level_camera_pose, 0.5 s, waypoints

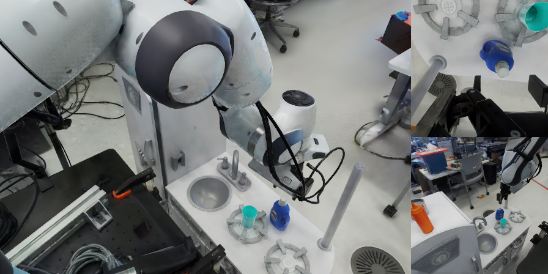R 234 723 580, 10 99 7, -70 2 71, 61. Camera 913, 0 66 75, 100 0 0
R558681395510599507430502571061

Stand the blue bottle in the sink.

R559681397511599511429500571061
